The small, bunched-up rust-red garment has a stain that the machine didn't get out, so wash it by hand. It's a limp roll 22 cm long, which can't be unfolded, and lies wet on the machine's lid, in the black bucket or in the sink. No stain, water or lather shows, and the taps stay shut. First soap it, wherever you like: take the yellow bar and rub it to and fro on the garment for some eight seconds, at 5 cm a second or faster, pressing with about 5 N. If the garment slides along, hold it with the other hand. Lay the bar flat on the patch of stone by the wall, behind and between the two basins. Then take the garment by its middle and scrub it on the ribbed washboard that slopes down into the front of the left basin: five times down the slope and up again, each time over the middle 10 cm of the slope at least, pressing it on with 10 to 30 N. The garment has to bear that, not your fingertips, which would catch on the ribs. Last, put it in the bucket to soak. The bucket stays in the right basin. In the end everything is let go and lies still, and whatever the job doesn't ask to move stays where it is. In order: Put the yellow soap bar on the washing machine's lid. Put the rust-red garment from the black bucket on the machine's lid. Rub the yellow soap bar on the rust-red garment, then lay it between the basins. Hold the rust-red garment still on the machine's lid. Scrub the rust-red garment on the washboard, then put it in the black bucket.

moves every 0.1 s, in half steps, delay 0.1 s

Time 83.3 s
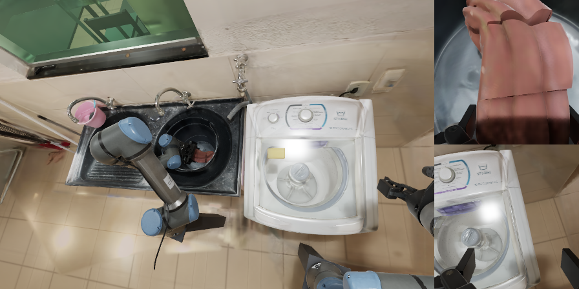C565 R580673273514587548595502469087 L372824351524597497467505406083

L500502498498500500460
L500502498500500500460
L500500498500500500460
hold
hold
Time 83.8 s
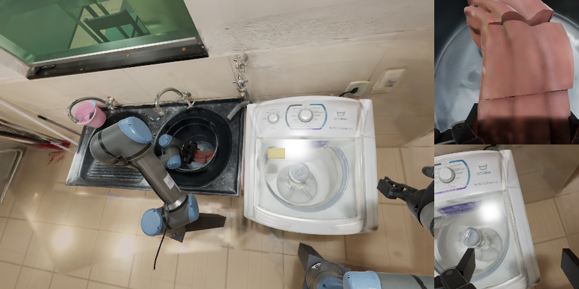C565 R580673273514587548595502469087 L372824351524597497467505406078

hold
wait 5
L500490500
L500480500
L500472500
L500470500
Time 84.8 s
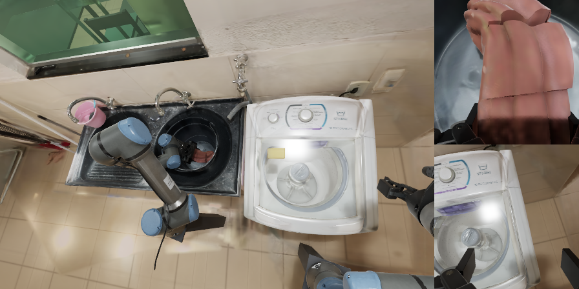C565 R580673273514587548595502469087 L372822350524597496468505406078

L500470502
L500470502
L500482502
L500492500
hold
